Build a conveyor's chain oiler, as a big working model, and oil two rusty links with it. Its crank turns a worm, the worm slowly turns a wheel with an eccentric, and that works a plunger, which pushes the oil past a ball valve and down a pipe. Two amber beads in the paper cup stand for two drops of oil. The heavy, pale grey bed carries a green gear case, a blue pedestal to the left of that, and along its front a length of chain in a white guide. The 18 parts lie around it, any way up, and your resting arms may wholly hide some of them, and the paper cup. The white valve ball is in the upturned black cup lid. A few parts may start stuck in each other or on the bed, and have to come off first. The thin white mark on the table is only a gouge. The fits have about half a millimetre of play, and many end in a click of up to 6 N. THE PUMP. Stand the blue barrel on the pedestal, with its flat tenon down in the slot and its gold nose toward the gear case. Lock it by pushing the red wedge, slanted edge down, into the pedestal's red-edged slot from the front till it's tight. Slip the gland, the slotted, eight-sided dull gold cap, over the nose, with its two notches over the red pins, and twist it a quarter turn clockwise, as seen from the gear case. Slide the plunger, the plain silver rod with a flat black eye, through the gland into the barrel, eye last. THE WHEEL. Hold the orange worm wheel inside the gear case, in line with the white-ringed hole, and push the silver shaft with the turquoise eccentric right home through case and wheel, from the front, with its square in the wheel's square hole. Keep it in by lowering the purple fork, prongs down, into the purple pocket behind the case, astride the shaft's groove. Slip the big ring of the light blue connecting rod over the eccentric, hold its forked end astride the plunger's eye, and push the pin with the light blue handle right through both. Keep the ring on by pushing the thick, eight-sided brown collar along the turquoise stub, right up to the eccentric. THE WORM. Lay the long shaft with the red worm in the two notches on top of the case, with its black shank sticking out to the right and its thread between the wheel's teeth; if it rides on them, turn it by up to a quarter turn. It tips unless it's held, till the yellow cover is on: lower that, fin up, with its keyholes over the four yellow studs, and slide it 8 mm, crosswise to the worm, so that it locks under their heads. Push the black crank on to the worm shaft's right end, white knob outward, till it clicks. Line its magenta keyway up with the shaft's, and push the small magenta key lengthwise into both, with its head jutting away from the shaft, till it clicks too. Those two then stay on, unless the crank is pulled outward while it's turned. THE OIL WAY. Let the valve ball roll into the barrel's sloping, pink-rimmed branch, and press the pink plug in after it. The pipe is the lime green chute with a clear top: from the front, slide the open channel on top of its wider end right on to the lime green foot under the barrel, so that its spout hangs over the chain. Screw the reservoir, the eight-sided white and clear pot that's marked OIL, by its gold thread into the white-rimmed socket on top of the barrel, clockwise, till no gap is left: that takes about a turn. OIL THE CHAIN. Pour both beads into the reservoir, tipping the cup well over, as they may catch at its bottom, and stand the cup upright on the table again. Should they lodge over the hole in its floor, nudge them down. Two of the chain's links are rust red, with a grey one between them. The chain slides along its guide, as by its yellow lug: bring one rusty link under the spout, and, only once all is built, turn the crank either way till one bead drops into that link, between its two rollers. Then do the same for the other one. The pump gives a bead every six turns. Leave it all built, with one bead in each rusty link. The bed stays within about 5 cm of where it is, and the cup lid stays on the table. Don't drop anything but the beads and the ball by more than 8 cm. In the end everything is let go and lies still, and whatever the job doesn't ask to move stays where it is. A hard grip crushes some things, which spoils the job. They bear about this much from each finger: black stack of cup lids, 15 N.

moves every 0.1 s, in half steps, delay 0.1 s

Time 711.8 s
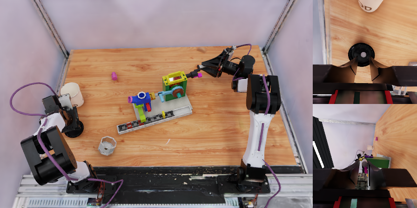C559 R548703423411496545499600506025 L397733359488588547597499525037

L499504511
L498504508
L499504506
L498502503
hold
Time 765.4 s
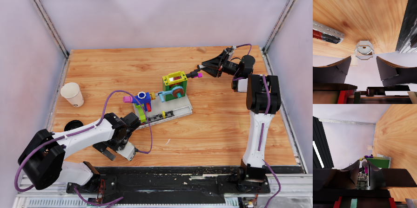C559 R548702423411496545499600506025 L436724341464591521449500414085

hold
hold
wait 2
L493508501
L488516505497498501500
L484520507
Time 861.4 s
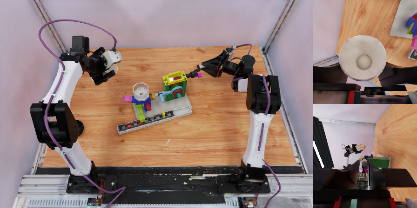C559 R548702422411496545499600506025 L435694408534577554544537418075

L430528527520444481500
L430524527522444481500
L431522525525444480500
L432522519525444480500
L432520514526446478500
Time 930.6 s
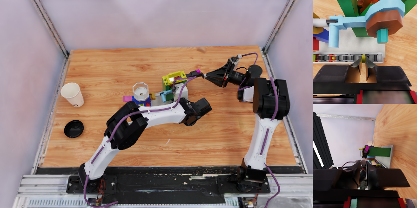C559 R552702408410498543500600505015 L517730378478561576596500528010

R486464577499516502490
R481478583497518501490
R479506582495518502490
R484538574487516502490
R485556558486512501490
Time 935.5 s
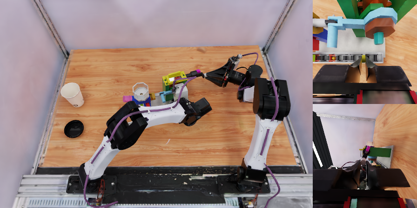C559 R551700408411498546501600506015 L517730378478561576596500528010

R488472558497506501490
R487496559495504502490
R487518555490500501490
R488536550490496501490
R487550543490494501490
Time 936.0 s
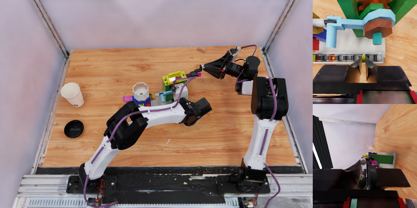C559 R549697417412498548501600507016 L517730378478561576596500528010

R490562526490492501490
R492570514490490501490
R497570498492490502490
R500566484496488502490
R505556466502486501490
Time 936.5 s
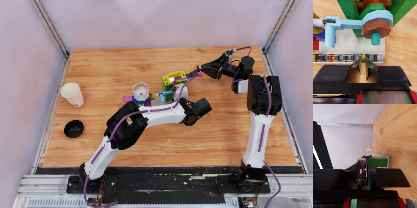C559 R548706421412500548501600502016 L517730378478561576596500528010

R508548454502486501490
R513542441499488502490
R516536431497486501490
R518514427502486501490
R517486429506486501490
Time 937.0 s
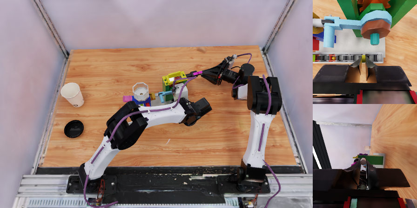C559 R549712417413499549501600503015 L517730378478561576596500528010

R516462443507490499490
R517444450507490499490
R512430466507492499490
R509420480508492502490
R503416499508494502490
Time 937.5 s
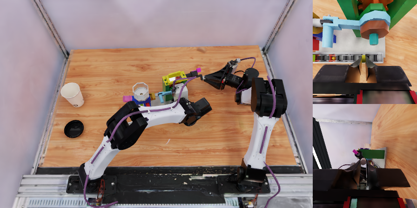C559 R551709409413500549502600504015 L517730378478561576596500528010

R497416517507498504490
R491422536504502505490
R487424552505502503490
R482434568505504503490
R477442581508506502490
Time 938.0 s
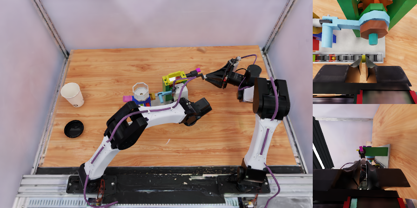C559 R552706408410502544501600499015 L517730378478561576596500528010

R472458590510508503490
R469476600510514503490
R469496600508520502490
R467514599505526503490
R469528591504530505490
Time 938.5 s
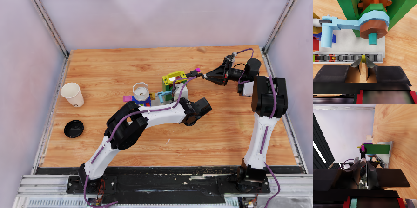C559 R552705408405501530501600500016 L517730378478561576596500528010

R472536585505534503490
R478526568508532502490
R490506529512520502490
R502504485511504501490
R506508460508498502490
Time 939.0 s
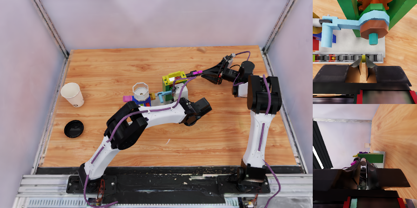C559 R549711417410500544502600502016 L517730378478561576596500528010

R512502447503496502490
R515484442506494501490
R516468447506494501490
R516452452506494501490
R512438466506494501490
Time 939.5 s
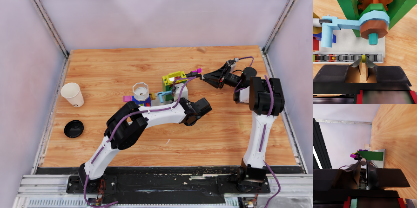C559 R550711412413499548501600503015 L517730378478561576596500528010

R511428476506496501490
R506424494506496501490
R500424509
R494436527
R493450537501502503490
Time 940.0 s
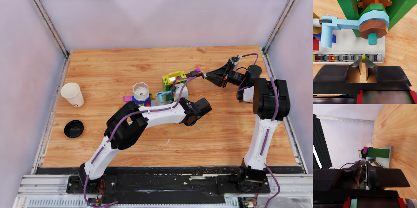C559 R551702409412499547502600506015 L517730378478561576596500528010

R492466539
R494486536494502503490
R498498529492500502490
R499504522495496502490
R499508522495494502490
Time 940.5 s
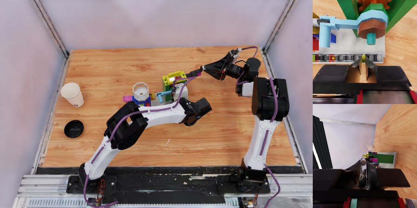C559 R549697414413498550501600507015 L517730378478561576596500528010

R499512522494494503490
R498512520492494502490
R501512514494496503490
R502510508494496503490
R503510506495496502490
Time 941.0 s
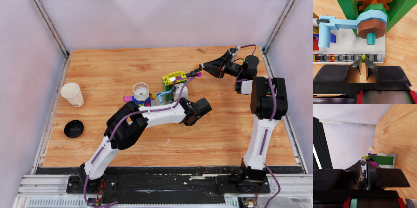C559 R549697417413498549502600506016 L517730378478561576596500528010

R503510506495494502490
R503510506495494502490
R502508504496494502490
R504506500496496502490
R505504496
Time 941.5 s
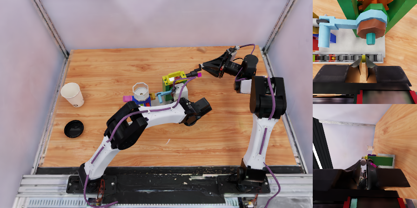C559 R548698418413499549501600505015 L517730378478561576596500528010

R505500496
R505500496
R505500496
R505500496
R504500498
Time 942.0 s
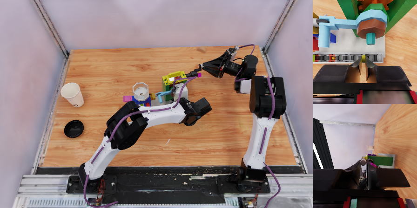C559 R548698418412498548500600504016 L517730378478561576596500528010

hold
hold
hold
hold
hold
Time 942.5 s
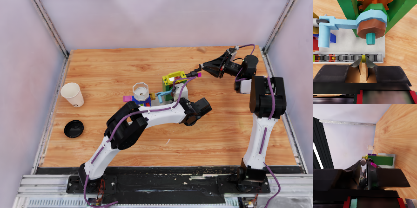C559 R548698418412498548500600505016 L517730378478561576596500528010

R493510508500496500490 L503500499500502500514
R489518515500492500490 L503500499500502500507
R490528522501494498490 L503500499500502500518
R492536523 L497500510500496496509
R495544513 L491502516501492494508
R496550507 L488500521501490494500
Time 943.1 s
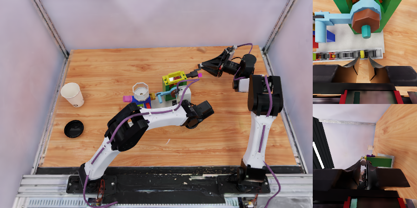C559 R548700421411498546500600505015 L519730375480561577597504523027

R500554496 L494494510501492494500
R503552486 L496486502503492495500
R506546473 L498480496503492495500
R506540464 L499474490502494497500
R511536456 L501452478502496497500
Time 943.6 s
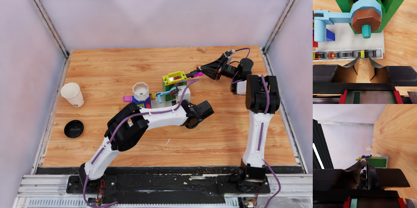C559 R548708422412498547499600503015 L518731375479562576597503525027

R515530449503496499490 L501428470505496496500
R512518459 L508410465507496492500
R508506470504496498490 L515402465509498492500
R504500484 L513410473509496492500
R502500488 L504436484508496493500
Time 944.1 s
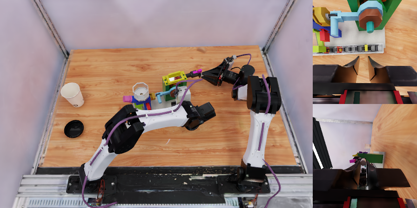C559 R549712416411498546500600504016 L518723369478563574597504525027

R501500489 L500448488509494496500
R501500489 L500452491509496496500
R502498492 L503448490509496496500
R501498494 L508444493510498494500
R500498496 L509442496511498493500
